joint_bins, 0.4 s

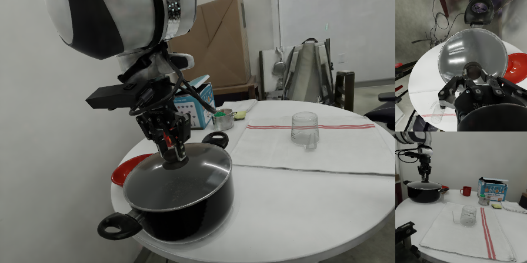R joints 63 48 -38 -103 40 136 74, 565 303 154, 0 0 -100, 94 34 0, 46. Camera 188 457 362, 79 -48 -39, -58 -78 -22

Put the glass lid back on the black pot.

128 127 127 128 127 126 129 14
